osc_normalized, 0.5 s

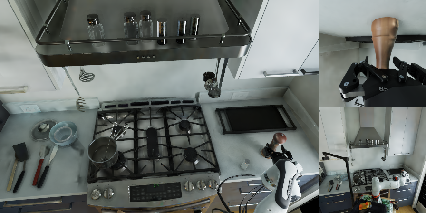R 788 -442 103, 96 20 -19, -20 98 0, 82. Camera -58 -45 1196, 60 25 -76, 38 -93 -1

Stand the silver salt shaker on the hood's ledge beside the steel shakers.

[0.000, -0.002, 0.000, -0.001, -0.002, -0.004, -0.87]
